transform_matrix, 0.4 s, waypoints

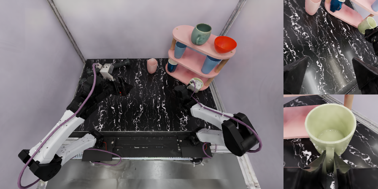R 306 -311 143, 73 -65 -21, -68 -74 -5, 12. L 246 115 311, 76 -57 -29, -44 -80 41, 87. Camera -136 21 855, 51 0 -86, -2 -100 -2
right matrix: 0.121 -0.676 0.727 0.306 -0.178 -0.735 -0.654 -0.311 0.976 -0.050 -0.210 0.143; gripper: 0.012
left matrix: 0.468 -0.443 0.765 0.246 0.181 -0.799 -0.573 0.115 0.865 0.406 -0.294 0.311; gripper: 0.087

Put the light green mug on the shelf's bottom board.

right matrix: 0.190 -0.638 0.746 0.317 -0.162 -0.770 -0.617 -0.317 0.968 -0.004 -0.250 0.125; gripper: 0.000
left matrix: 0.468 -0.443 0.765 0.246 0.181 -0.799 -0.573 0.115 0.865 0.406 -0.294 0.312
